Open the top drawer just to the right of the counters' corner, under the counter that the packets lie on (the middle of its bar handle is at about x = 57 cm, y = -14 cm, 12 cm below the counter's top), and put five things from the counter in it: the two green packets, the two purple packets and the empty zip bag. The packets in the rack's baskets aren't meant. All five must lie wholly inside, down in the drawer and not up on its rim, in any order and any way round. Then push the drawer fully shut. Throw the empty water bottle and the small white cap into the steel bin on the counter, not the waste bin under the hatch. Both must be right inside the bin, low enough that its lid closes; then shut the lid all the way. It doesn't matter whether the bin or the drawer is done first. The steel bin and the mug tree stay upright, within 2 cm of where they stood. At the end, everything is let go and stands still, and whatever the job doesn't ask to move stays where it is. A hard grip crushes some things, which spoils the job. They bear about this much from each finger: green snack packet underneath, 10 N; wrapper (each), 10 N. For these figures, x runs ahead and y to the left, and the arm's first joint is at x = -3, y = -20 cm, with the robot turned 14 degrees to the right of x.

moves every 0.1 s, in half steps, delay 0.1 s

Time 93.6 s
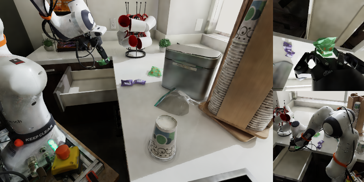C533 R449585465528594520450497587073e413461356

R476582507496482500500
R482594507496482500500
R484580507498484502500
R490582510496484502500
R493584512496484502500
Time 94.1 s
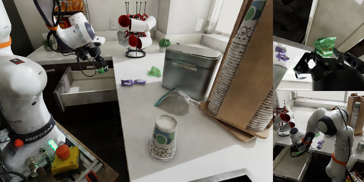C533 R446599464528594517443502582073e417464365

R495592512496482500500
R493578514498484502500
R489584514500488504500
R487586515500490504500
R485594513502492504500
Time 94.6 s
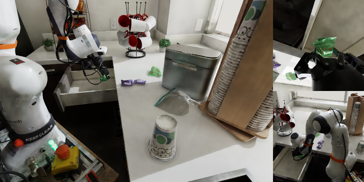C533 R448615464528595515437506577073e422470378

R483580513502494504500
R483580513502494504500
R483576515504496504500
R483572515504496504500
R481566513504496506500
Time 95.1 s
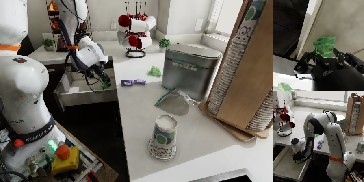C533 R448628464529595515436507577073e424477387

R481556511504498506500
R481542511504498506500
R482532509504498506500
R480526509504496506500
R480524507504496506500
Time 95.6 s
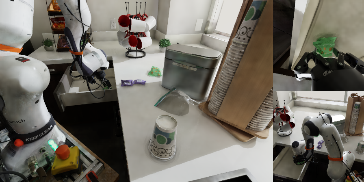C533 R448636465529595515436508577073e424482394

R480522507504496506500
R480522505504496506500
R480522505504498506500
R478518505504498506500
R478514505504498508500
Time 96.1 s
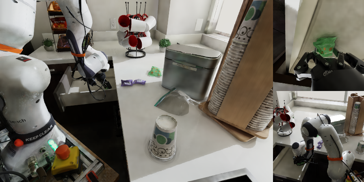C533 R449640465530594515436508577073e424485396

R478510505504496508500
R478506503504496508500
R478504501504496506500
R478504501502498506500
R482504499
